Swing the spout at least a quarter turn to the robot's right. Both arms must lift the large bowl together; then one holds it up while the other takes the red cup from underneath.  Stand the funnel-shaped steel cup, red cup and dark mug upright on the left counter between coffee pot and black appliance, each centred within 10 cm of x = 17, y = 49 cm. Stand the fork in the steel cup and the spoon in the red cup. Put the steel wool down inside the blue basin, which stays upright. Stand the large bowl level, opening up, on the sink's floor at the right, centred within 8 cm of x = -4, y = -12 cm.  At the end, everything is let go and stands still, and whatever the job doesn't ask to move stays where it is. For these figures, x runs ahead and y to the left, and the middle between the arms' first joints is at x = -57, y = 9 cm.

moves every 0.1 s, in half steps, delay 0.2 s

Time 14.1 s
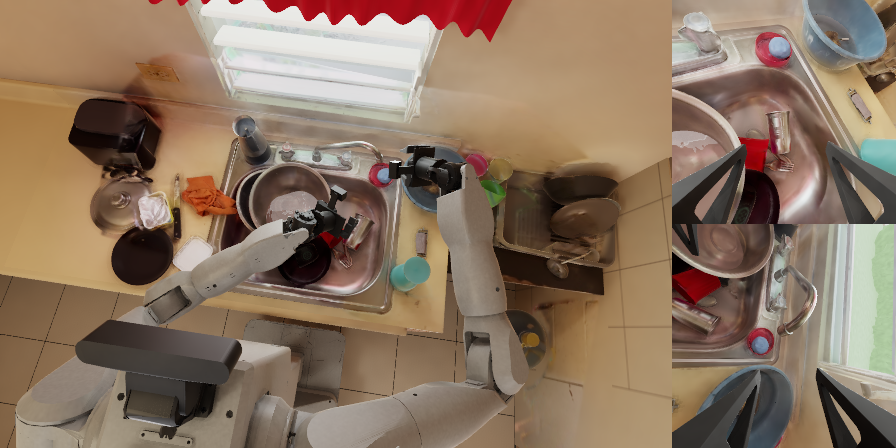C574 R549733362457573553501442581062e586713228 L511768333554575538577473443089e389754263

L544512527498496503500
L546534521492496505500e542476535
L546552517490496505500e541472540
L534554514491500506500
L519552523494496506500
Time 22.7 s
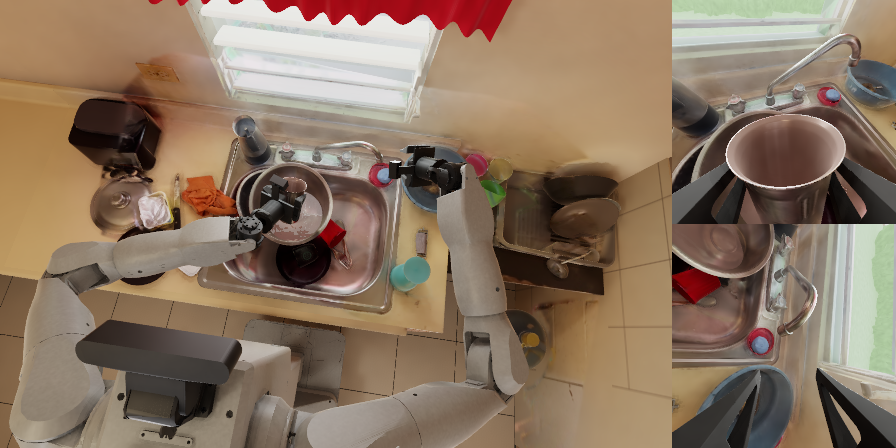C574 R549733362457573553501442581062e586713228 L470744346544551574588492453072e341724281

L436496505509496501490
L433484506513496498490e446488457
L423478507515496495490e441488447
L436496505508494498490
L437506499506496501490
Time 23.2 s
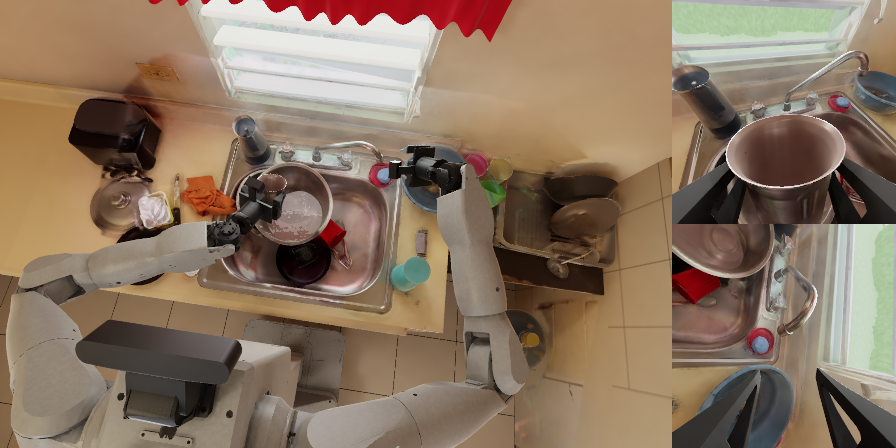C574 R549733362457573553501442581062e586713228 L456740348543541580589495455072e328721272

L436490501510498499490
L423478507515496498490
L432488512512494500490e458482458
L438492513510494499490e467490458
L439502512508494498490
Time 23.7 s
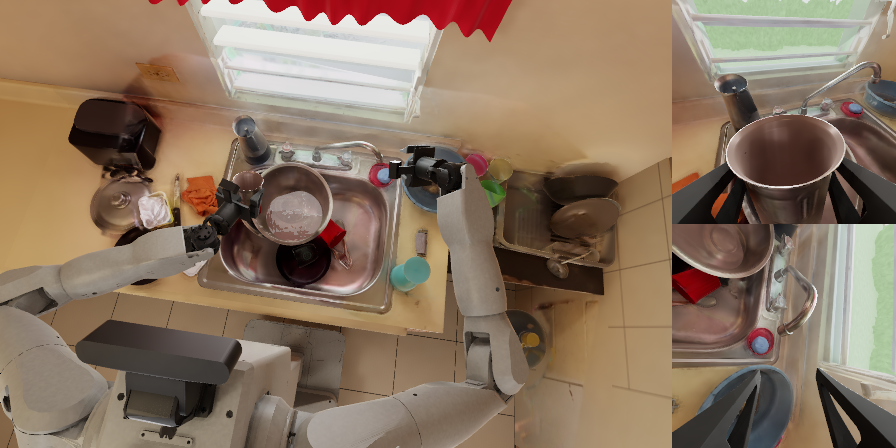C574 R549733362457573553501442581062e586713228 L440738349541534585590498457072e317715263

L426506513509492501490
L442500514506494501490
L446496526509492501490
L445500536509490501490
L436504543509488501490e488500478
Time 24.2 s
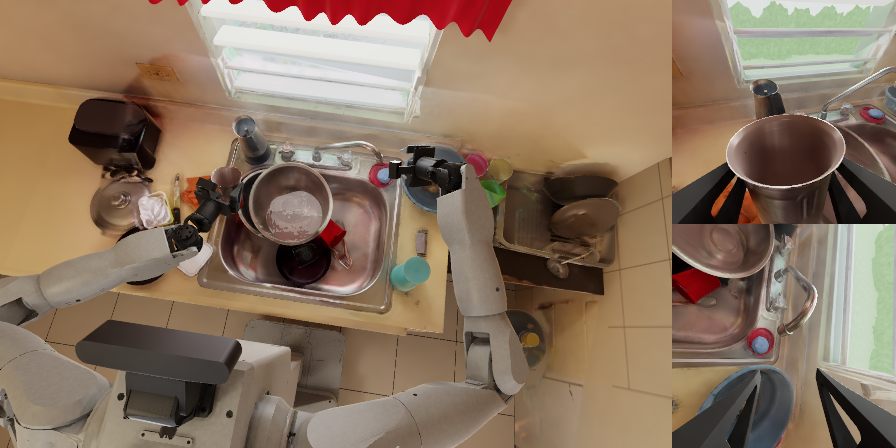C574 R549733362457573553501442581062e586713228 L426738353537527589592500462072e309711256

L449508530504490500490e492504479
L454514528504490500490
L455522531502490501490
L442514549506486501490
L453508539506488501490
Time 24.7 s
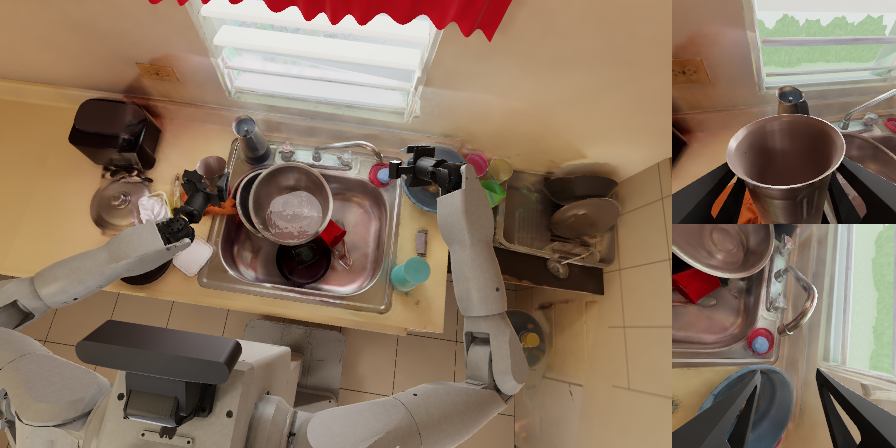C574 R549733362457573553501442581062e586713228 L415738361530522593595501469072e308710253

L455504538507490500490
L453508542506490499490
L441510550507486500490e507518493
L454508537506488501490e508520491
L459514531504490500490
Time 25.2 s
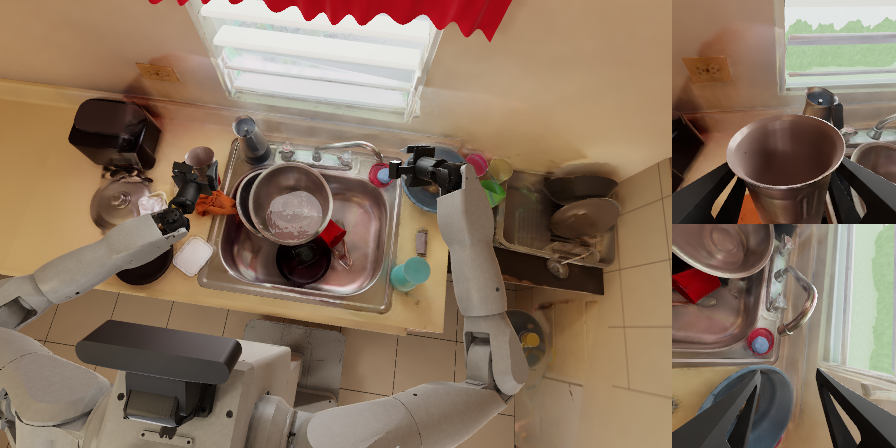C574 R549733362457573553501442581062e586713228 L403741372520518596598503479072e308711253

L458522533502490501490
L444516548504486500490
L455508538506488501490
L457500539507490500490e514520500
L455500543507490500490e516524501
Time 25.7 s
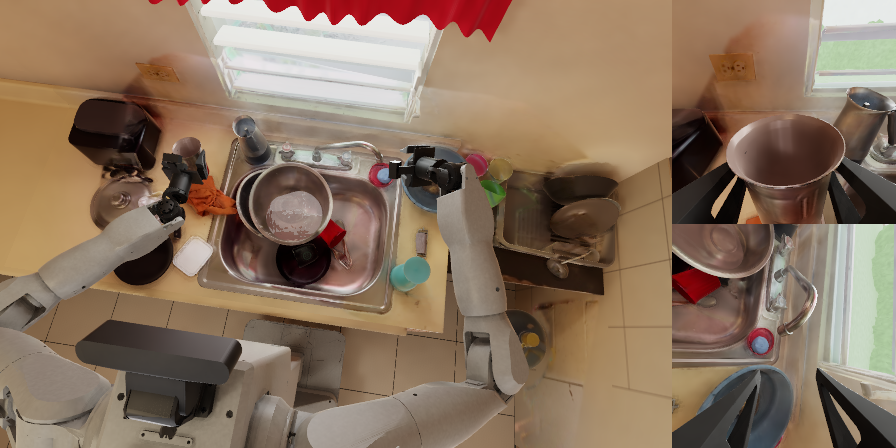C574 R549733362457573553501442581062e586713228 L391746381510515598599504490072e310714253

L443512550507486500490
L458522533504488500490
L460514534504490500490
L459508540507490500490
L447508552509486501490
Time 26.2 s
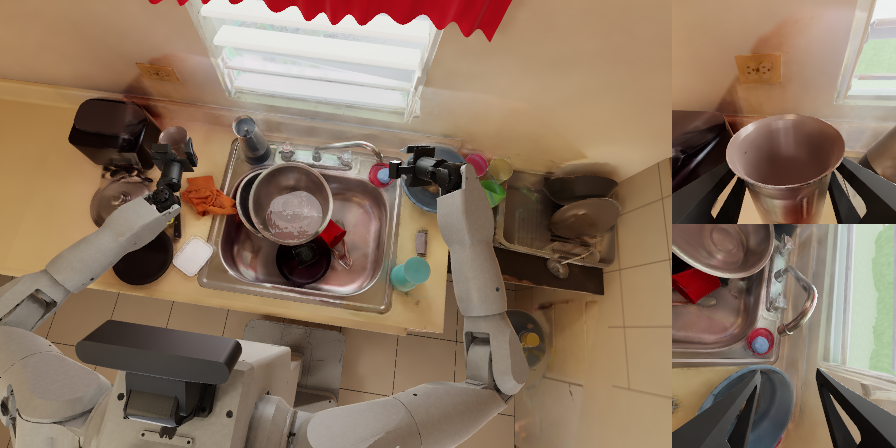C574 R549733362457573553501442581062e586713228 L379748391500510599600505500072e314719254

L457504539506488501490
L465512537506490499490e528528508
L465520542507488500490e538536511
L453536549507484500490
L473534528503490499490
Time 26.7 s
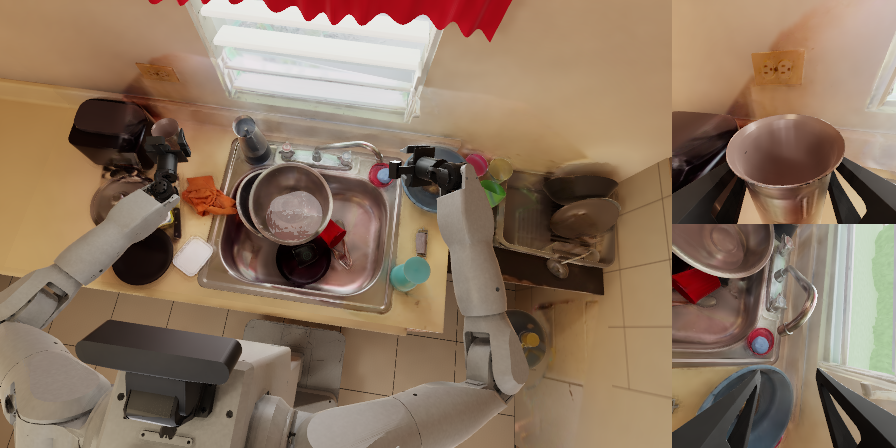C574 R549733362457573553501442581062e586713228 L369750402491505599599505509072e318723257

L481530526503494499490
L483528527506494501490
L476530532506490501490
L483528524504492500490
L494514513
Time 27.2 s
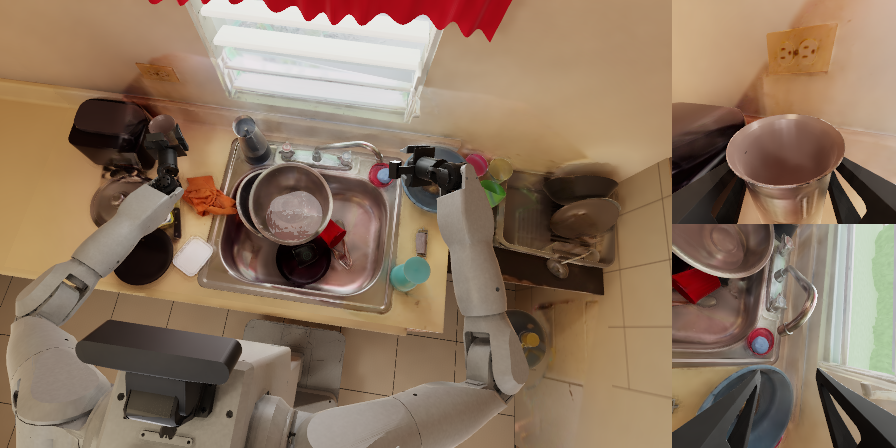C574 R549733362457573553501442581062e586713228 L362759410482501598598505518072e327729261

L496510510503498499490e521516501
L496512510e521516501
L490518508503496499490
L495518504
L498514503
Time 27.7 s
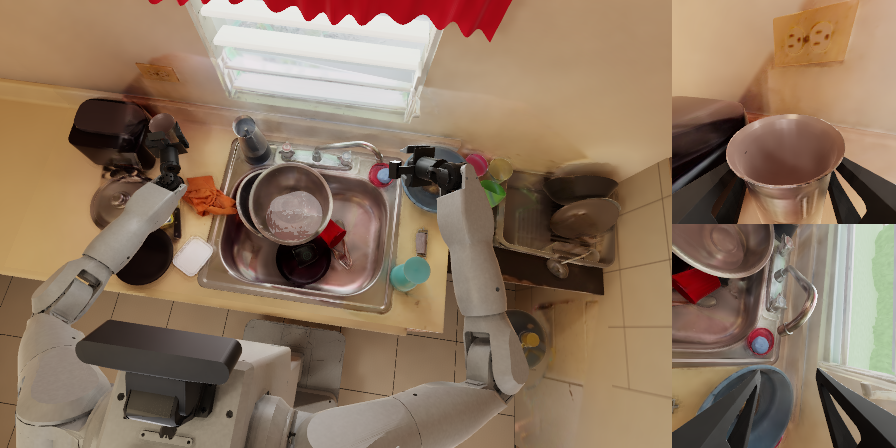C574 R549733362457573553501442581062e586713228 L359763413478499598598504522072e333733263

L497508505502498501490
L498506503
L501508503
L499504502501500498519
L497500501500500500519
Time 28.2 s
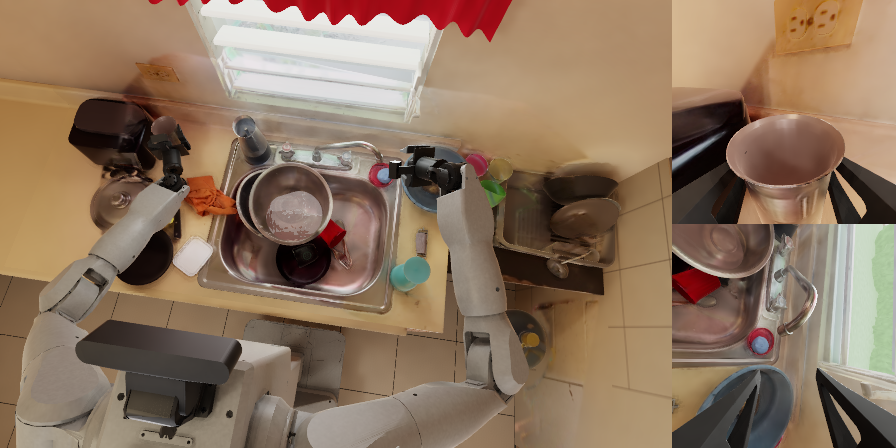C574 R549733362457573553501442581062e586713228 L359767414477499597597505523072e335734263

L498500499500500500516
hold
hold
hold
hold
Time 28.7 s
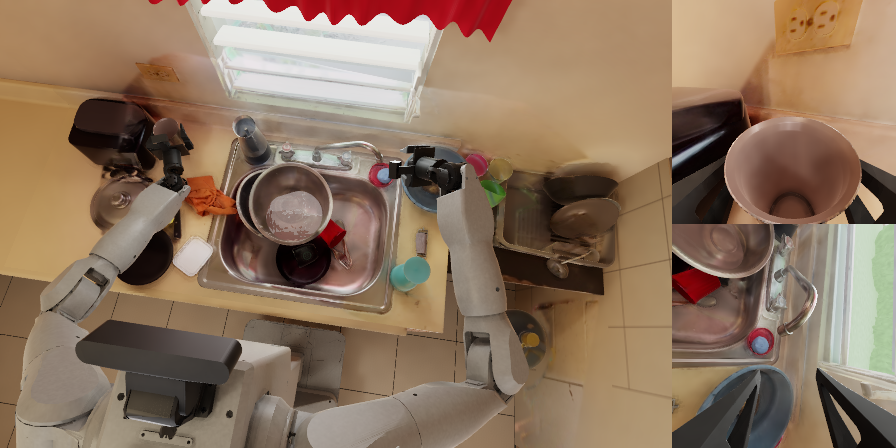C574 R549733362457573553501442581062e586713228 L359767414477498597597504523088e335734263

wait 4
L503498488
L506494475
L512488451501502503500
L512486435499504506500
L507492450500504504500
L508490453498508511500e468494461
L513482445499510516500e460490454
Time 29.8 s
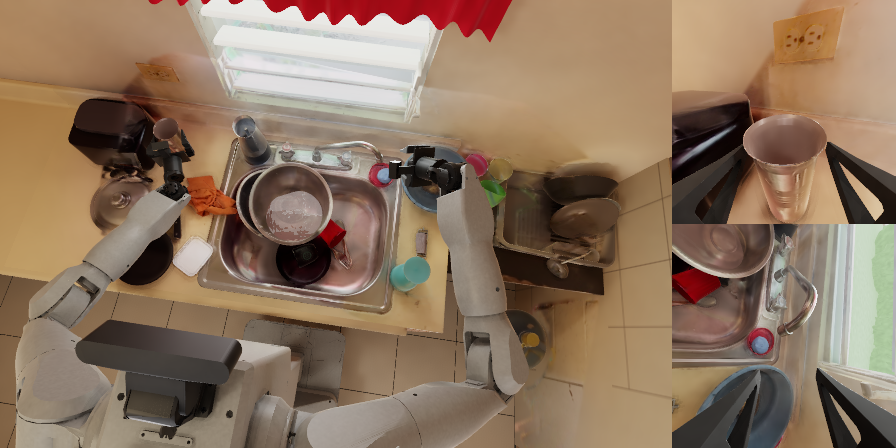C574 R549733362457573553501442581062e586713228 L362764405479498598598505521088e330733258

L518484452500510512500
L510492461498514518500
L510486464498520527500
L519468458500526535500
L512466458500524535500e447454472
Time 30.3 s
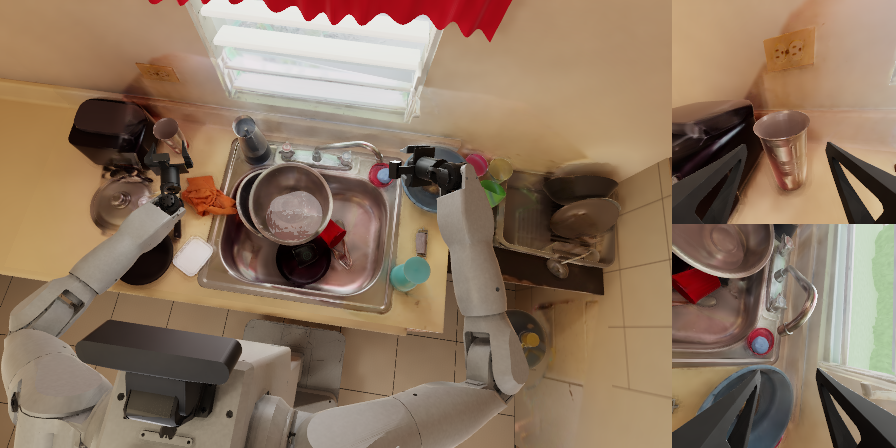C574 R549733362457573553501442581062e586713228 L366761395489496599598517512088e321730251

R490502494498504499482 L510468461501524533500e452454475
R482504487497508501482 L515476457499524532500
R461508471494514506491 L520480456498526534500
R445514459490520508500 L516472458498524534500
R437518449490524508500 L512472465500520531500
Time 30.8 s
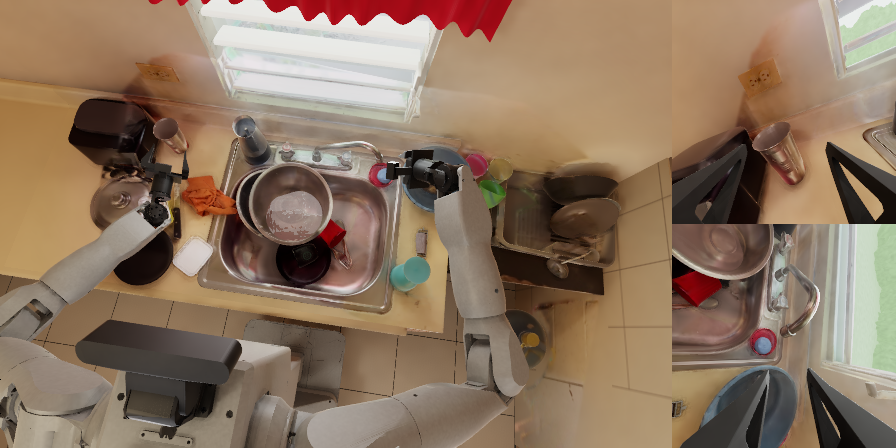C574 R547734361460575553505444583043e586713226 L371753385512496599589544491088e309718246

R436516451490524508500 L512474470500520526500
R444516454490522508500 L510482473501518522500
R445514456490522508500 L512484472499516521500
R440514456490522508500 L514484473500516523500
R439514458492520509500 L516484474500516523500
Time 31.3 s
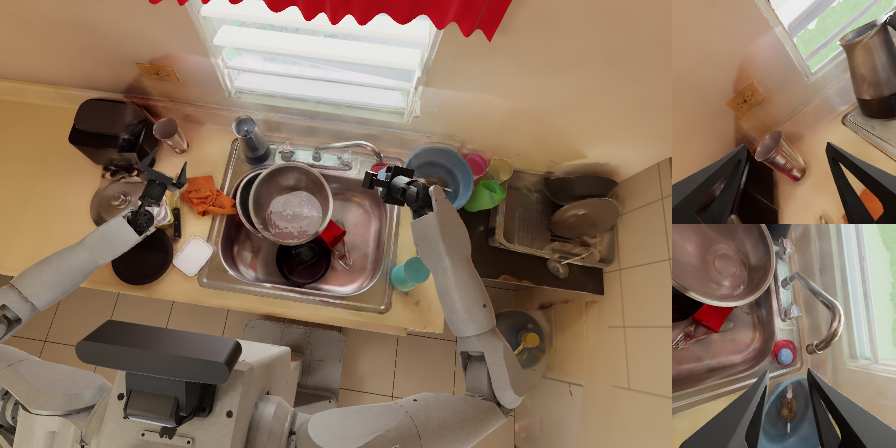C574 R534738350466577554527452584043e586717220 L375748377530501595574563476088e301706243

R436514456492520509500 L516490477501516522460
R434516455490522508500 L522494476500518523460
R437512457492522509500 L521498478501516522460
R435512457492522509500 L524498477501516522481
R438516452491522511500 L525502478500518523500
